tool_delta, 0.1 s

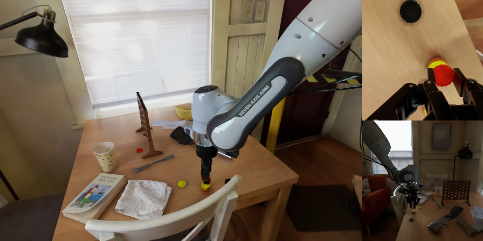R 67 526 527, 2 100 0, -20 0 -98, 31. Camera 584, -3 47 88, 100 6 0

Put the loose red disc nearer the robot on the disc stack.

R498499518500498500469
